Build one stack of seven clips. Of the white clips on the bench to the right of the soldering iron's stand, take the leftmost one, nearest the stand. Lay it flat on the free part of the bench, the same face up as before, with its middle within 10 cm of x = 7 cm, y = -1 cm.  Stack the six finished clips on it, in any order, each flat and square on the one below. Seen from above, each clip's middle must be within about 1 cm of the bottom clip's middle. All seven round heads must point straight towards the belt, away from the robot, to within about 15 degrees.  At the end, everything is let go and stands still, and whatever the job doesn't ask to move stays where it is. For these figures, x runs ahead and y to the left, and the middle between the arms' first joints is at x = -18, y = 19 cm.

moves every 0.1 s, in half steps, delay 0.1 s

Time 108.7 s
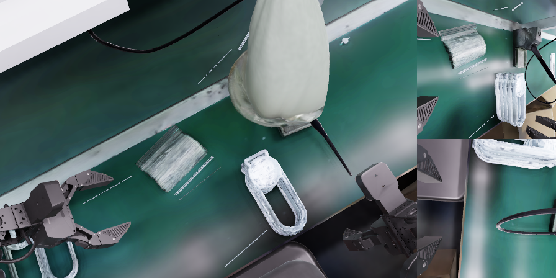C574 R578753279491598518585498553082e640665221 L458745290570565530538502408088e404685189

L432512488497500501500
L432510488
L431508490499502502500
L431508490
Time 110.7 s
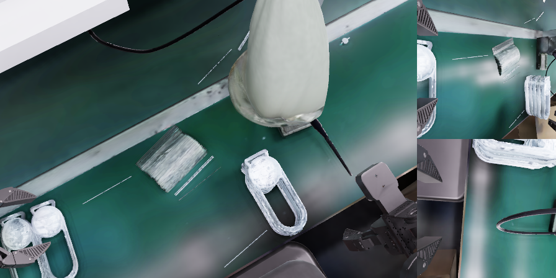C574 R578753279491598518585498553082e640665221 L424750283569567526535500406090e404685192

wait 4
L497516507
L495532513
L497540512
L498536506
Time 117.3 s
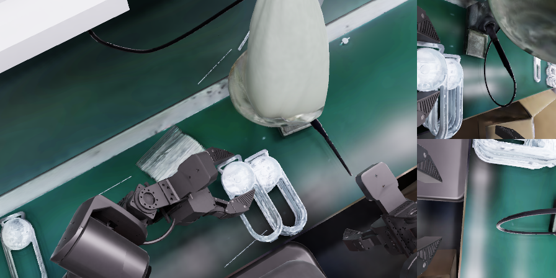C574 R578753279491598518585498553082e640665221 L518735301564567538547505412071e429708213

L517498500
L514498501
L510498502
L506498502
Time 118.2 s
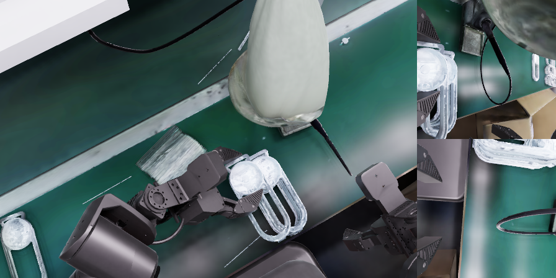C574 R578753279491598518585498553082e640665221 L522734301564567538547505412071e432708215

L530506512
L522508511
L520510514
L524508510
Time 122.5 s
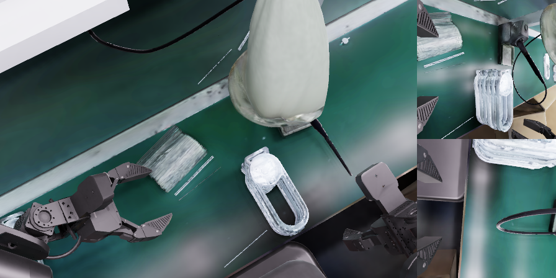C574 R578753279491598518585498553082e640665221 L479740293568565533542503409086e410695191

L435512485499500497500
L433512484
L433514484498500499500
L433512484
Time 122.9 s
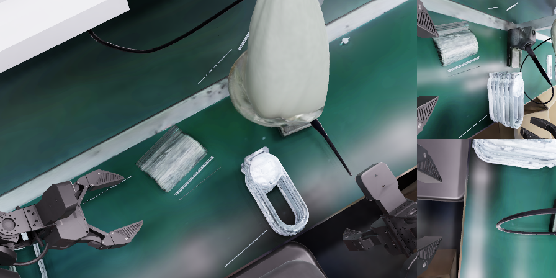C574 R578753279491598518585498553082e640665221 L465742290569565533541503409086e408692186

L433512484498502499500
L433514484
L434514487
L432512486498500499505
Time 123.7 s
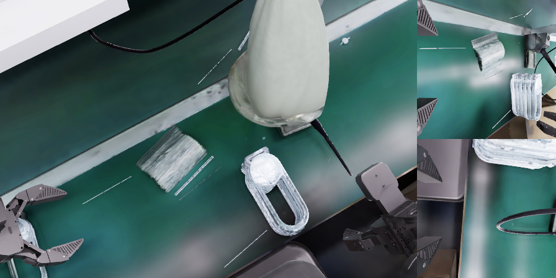C574 R578753279491598518585498553082e640665221 L438746283570565530538502407090e406689184

L434512487499500497500
L433510489
L435510490500500500500
L461506495
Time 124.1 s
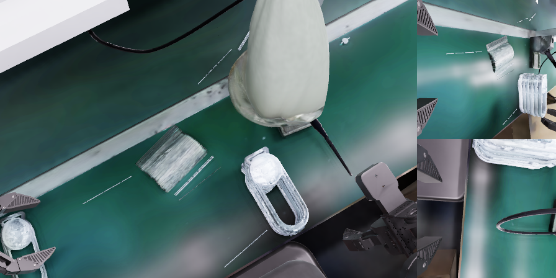C574 R578753279491598518585498553082e640665221 L425749280571564528537501407090e406690187

L468504498500500500500
L465504495
L461506495
L475504497500500500500
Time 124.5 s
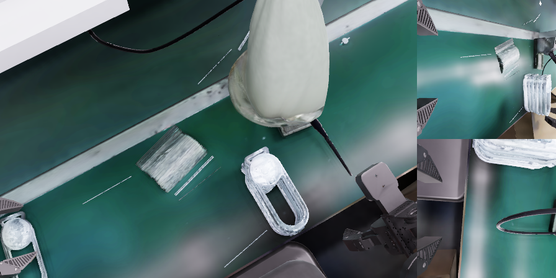C574 R578753279491598518585498553082e640665221 L416750278571564528536501407090e406690191

L482504497
L484504498
L484504498499502497500
L487502499
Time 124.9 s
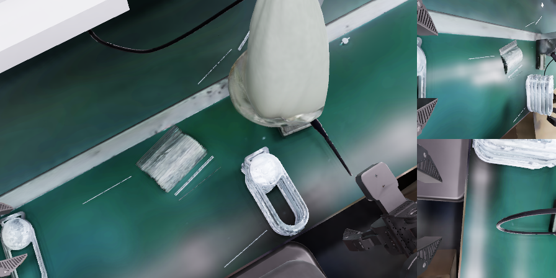C574 R578753279491598518585498553082e640665221 L413750278572564527536500407090e407690193

L488502502e494490510
L488502497e493488508
L487506495
L493504497
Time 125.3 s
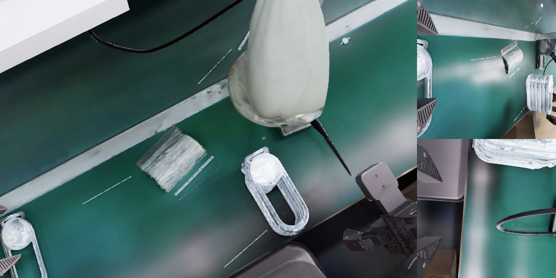C574 R578753279491598518585498553082e640665221 L410750277572564527535500406090e406689196

hold
hold
hold
hold
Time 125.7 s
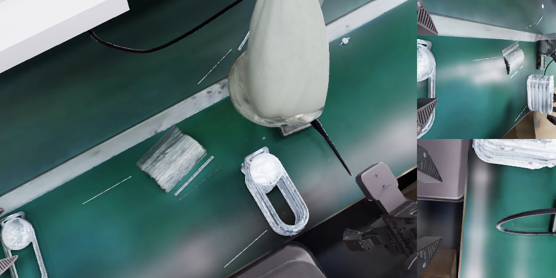C574 R578753279491598518585498553082e640665221 L409750277572564527535500406090e406689197

hold
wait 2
L497514507
L493526517501500503500
L496534516
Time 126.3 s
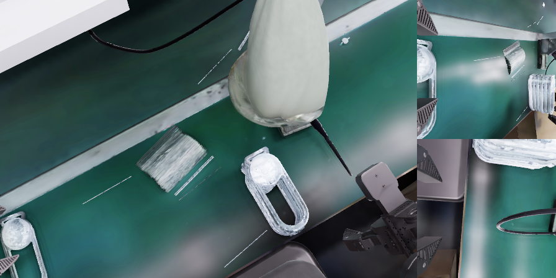C574 R578753279491598518585498553082e640665221 L409753278572564527535500406090e407690200

L494530509
L497520503
L497516501
L498518499
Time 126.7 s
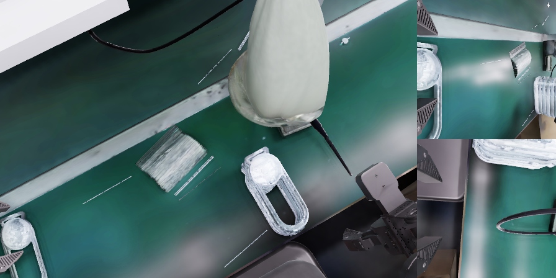C574 R578753279491598518585498553082e640665221 L409758280572564527535501406090e409691207

L500518500
L497514501
L497508501
L497502501500498500467
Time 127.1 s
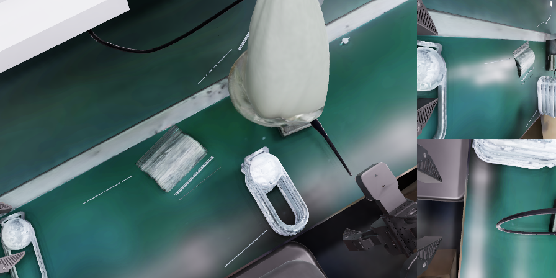C574 R578753279491598518585498553082e640665221 L409761280572564527535501406090e411692211

L498500499500500500467
L498500499500500500474
L500500500498498499488e494494498
L500500500500498500487e493494495
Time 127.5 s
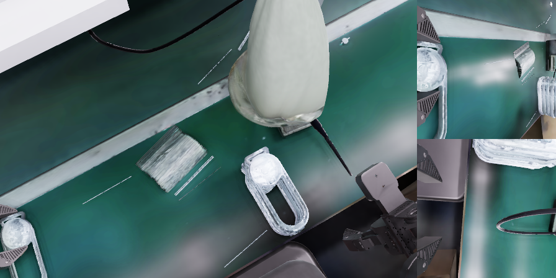C574 R578753279491598518585498553082e640665221 L409761280572564528536501407071e411691212

L498504495499502502487
L500492500
L500482500
L500484500
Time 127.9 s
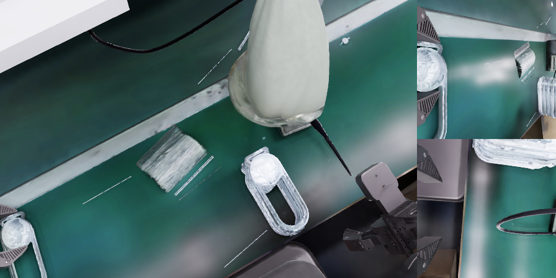C574 R578753279491598518585498553082e640665221 L408760280571565527535500406071e410691210

L504494501
hold
hold
hold
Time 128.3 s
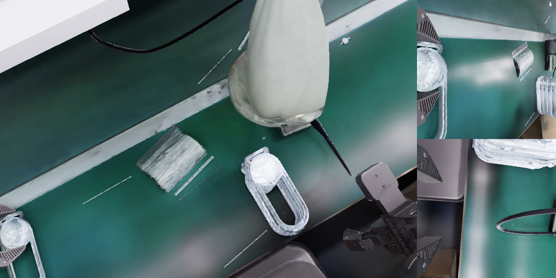C574 R578753279491598518585498553082e640665221 L408759280571565527535501406071e409690208

hold
hold
hold
hold
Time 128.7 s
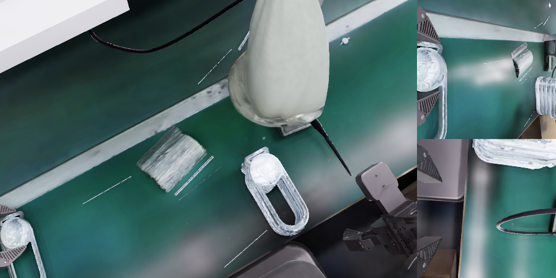C574 R578753279491598518585498553082e640665221 L409759280572564527535501406071e409690207

hold
L507476503
L516454504
L536452501
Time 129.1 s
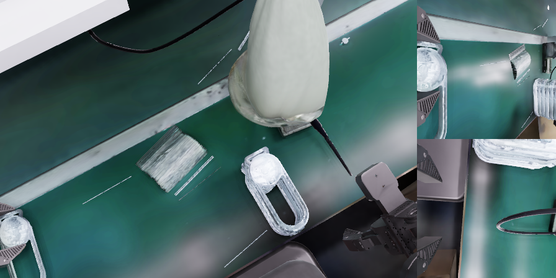C574 R578753279491598518585498553082e640665221 L409756280571564528536501407071e407689204

L554460506
L564474506500502500490
L567484509
L570488508500500500490
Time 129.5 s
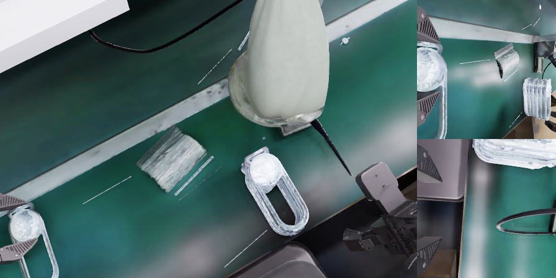C574 R578753279491598518585498553082e640665221 L419748282571565529537501407071e404686193

L571488506
L571490504501500498490
L571490506
L571492506500500500490
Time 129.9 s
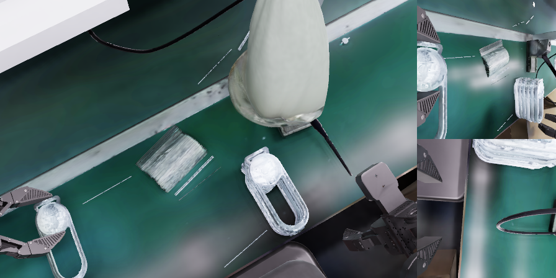C574 R578753279491598518585498553082e640665221 L432746285570564530538502408071e403684188

L570490508
L571488506500500500490
L568488507
L568488507501498498490e509514495
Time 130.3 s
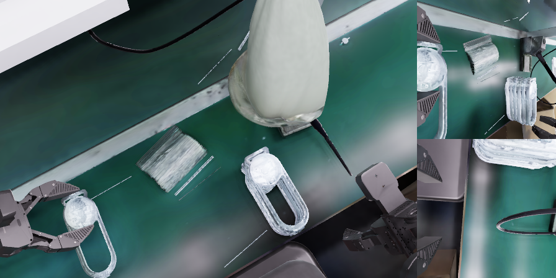C574 R578753279491598518585498553082e640665221 L447743288569565531540502408071e403684186

L569488510e512518498
L571486511
L568486512502500501490
L569486510
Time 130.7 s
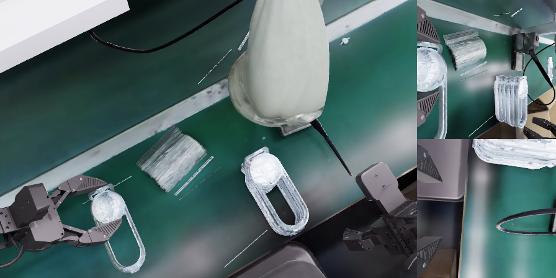C574 R578753279491598518585498553082e640665221 L459741290569564533541502409071e404687186

L569486510503498499490
L568486512
L570488508
L571486511500500500490
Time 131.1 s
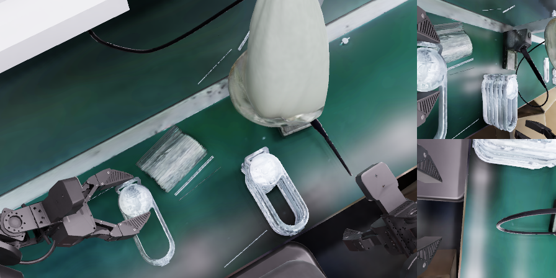C574 R578753279491598518585498553082e640665221 L474739292569564534543503410071e407690190

L568484512
L569484510503500499490e525532523
L568486512e529534524
L568484512501498498490
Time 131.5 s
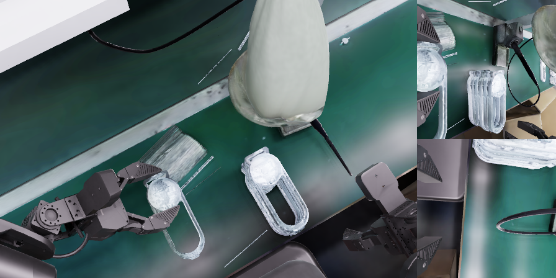C574 R578753279491598518585498553082e640665221 L486737295568564535544503410071e410695194

L568484512
L569484510502498501490
L568486512
L569486510
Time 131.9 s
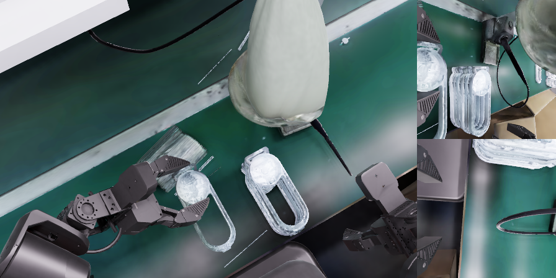C574 R578753279491598518585498553082e640665221 L501734297567565537546504411071e416701202

L567486511503500499490
L541490505
L535492505
L535492509500498500490
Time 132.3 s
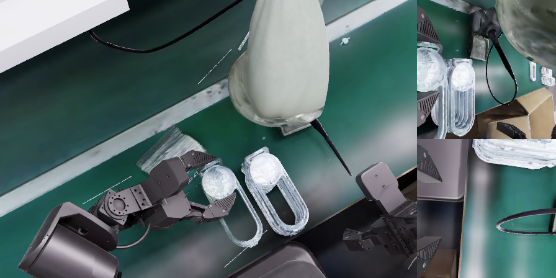C574 R578753279491598518585498553082e640665221 L510732299567564538547504412071e422704208

L540490507
L528494505
L522494504
L520496504
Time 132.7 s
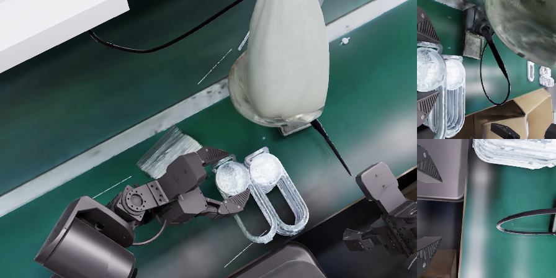C574 R578753279491598518585498553082e640665221 L516731300567564538547504412071e425706211

L518496503e519512507
L516496504502498501490e517510505
L517496500
L517496500
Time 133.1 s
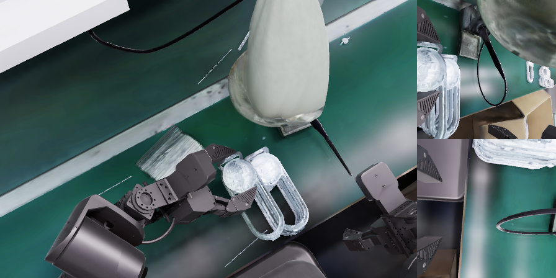C574 R578753279491598518585498553082e640665221 L519730301566564540548505412071e428707213

L517498500
L513498501
L506498502
hold
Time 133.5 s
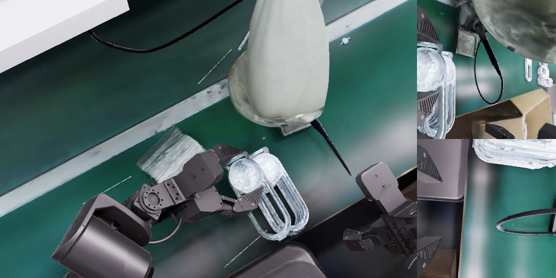C574 R578753279491598518585498553082e640665221 L522730301566564539548505412071e430708215

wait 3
L520504510
L536510516
L531508510
L522510509
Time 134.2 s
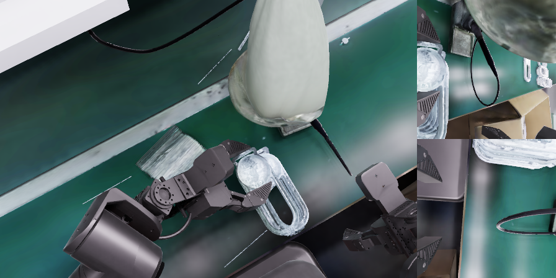C574 R578753279491598518585498553082e640665221 L526731303566564540548505412071e433708217

L523510511500502500490
L527508508
L515504506
L509508504
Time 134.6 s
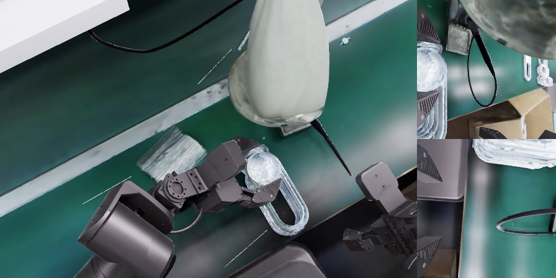C574 R578753279491598518585498553082e640665221 L530733305566564539547505412071e436709220

L507512505
L506512502
L504512500
L503514499
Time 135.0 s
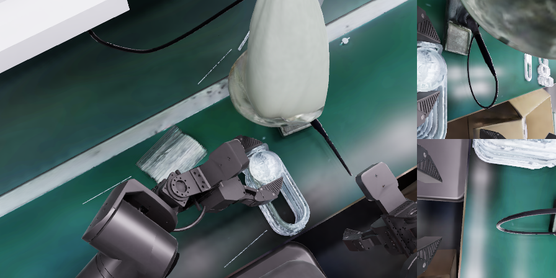C574 R578753279491598518585498553082e640665221 L531735306566564539547505412071e437709220

L501516496
L501512498
L501506498
hold
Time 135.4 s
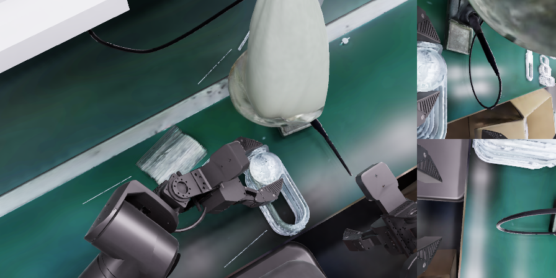C574 R578753279491598518585498553082e640665221 L532737306566564539547505412071e437710219

hold
hold
L501500498500500500516
L501500498500500500516
L501500498500500500513
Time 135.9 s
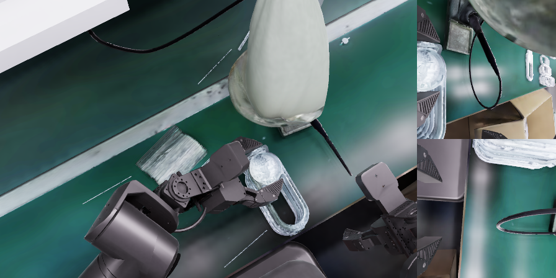C574 R578753279491598518585498553082e640665221 L532737306566564539547505412077e437710219

L500502500500500500506
hold
hold
hold
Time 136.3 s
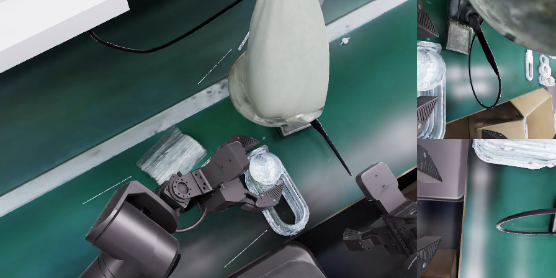C574 R578753279491598518585498553082e640665221 L532737306567564539547505412086e437710219

hold
L491478496
L484456492
L467452485
L456462476
L447478471
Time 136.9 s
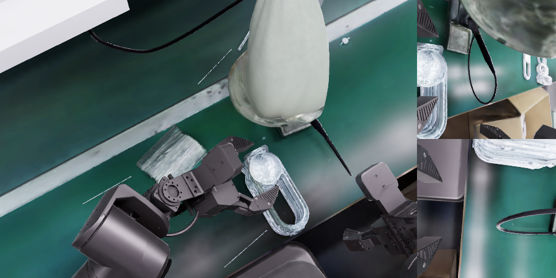C574 R578753279491598518585498553082e640665221 L527731303566564539547505412086e434708218

L449486467
L468494479
L475492482
L472490478
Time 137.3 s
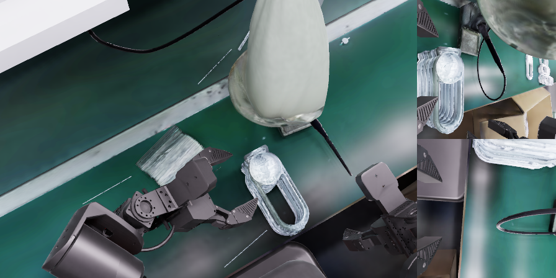C574 R578753279491598518585498553082e640665221 L518729297566564539547505412086e427707211

L467492481
L481494488
L485494490
L485494490
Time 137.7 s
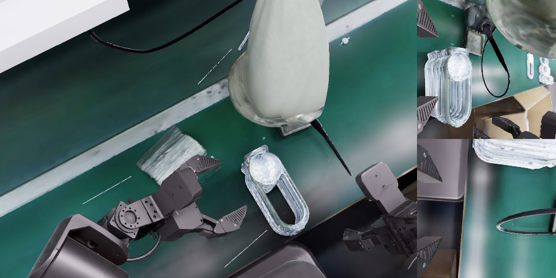C574 R578753279491598518585498553082e640665221 L513728294566564539547505412086e423705206

L486494492
L488494491
L490494492
L490496492
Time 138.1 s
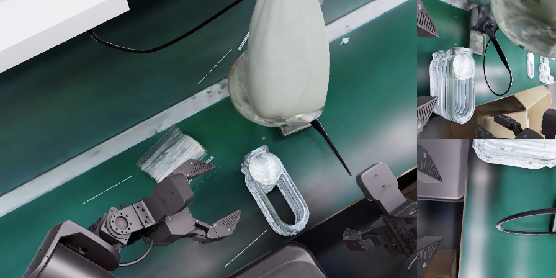C574 R578753279491598518585498553082e640665221 L510727292566564539547505412086e421704203

L490496492
L491496494
L496496499
L500496500
